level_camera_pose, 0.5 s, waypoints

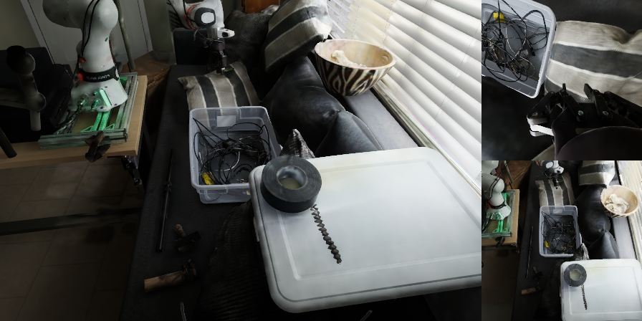R -108 686 1495, 7 98 -20, -46 21 86, 48. Camera 624, 0 66 75, 100 0 0
R473672624507598480454521586048

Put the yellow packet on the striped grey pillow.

R472670571506598480455520587039
